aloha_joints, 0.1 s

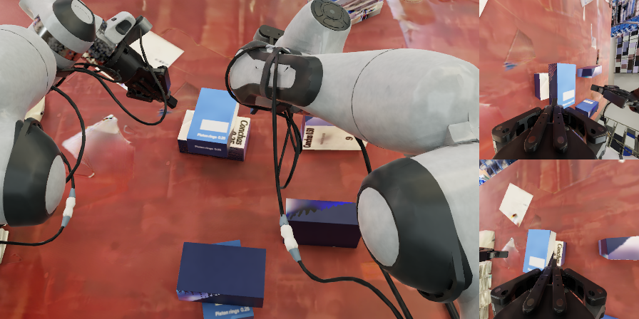R joints 11 26 7 -105 21 149 4, 685 -60 158, 25 31 -92, -3 -94 -33, 0. L joints -11 44 14 -77 -53 104 29, 705 126 150, -8 -66 -75, -12 -74 66, 0. Camera -13 -47 953, 58 2 -82, 3 -100 0
[-0.199, 0.760, 0.248, -1.351, -0.919, 1.824, 0.512, 0.01, 0.186, 0.458, 0.121, -1.835, 0.367, 2.595, 0.069, 0.00]

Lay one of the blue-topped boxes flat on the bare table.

[-0.170, 0.831, 0.228, -1.241, -0.941, 1.775, 0.472, 0.00, 0.182, 0.503, 0.136, -1.772, 0.391, 2.575, 0.074, 0.00]
